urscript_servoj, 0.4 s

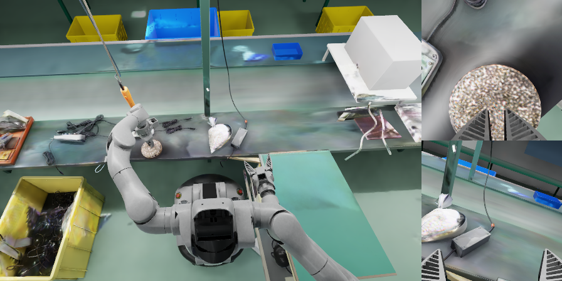R joints -166 -39 21 -167 22 -23 -30, 363 -261 189, 93 -1 -36, 11 -94 31, 119. L joints -15 33 135 -57 -66 47 -45, 588 369 13, 2 1 -100, -71 -70 -2, 18. Camera -179 12 1275, 53 -2 -85, -5 -100 0
servoj([-2.8946, -0.6762, 0.3736, -2.9141, 0.3765, -0.4023, -0.5159]) # right
rq_move(2) # right
servoj([-0.2622, 0.5829, 2.3648, -0.9898, -1.1598, 0.8223, -0.7870]) # left
rq_move(218) # left

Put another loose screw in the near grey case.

servoj([-0.2006, 0.5969, 2.2255, -0.8827, -1.4185, 1.0847, -0.5490]) # left
rq_move(215) # left
